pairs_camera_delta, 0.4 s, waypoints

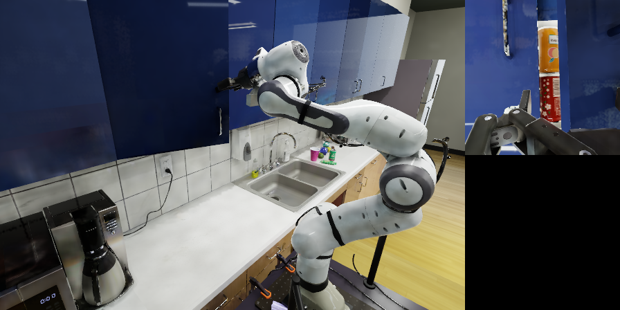R -28 -253 927, -64 10 76, -73 25 -64, 88. Camera 888, 0 -93 -37

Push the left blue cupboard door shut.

position x=-15 y=-44 z=+53 rotation rx=+1.5 ry=-0.1 rz=+1.5
